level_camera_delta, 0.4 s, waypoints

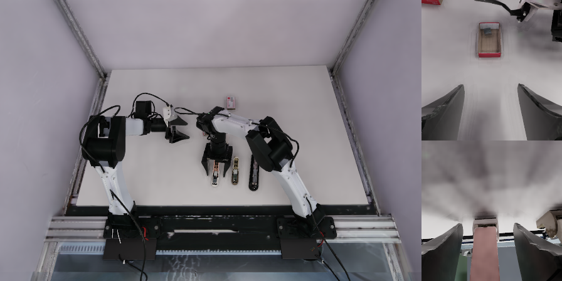R -7 939 382, -1 93 -36, 99 -4 -14, 55. L -138 907 560, 95 26 15, 15 0 -99, 60. Camera 957, -3 87 49, 100 3 0

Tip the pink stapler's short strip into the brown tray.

R498498503499500505499 L500500500500500500499
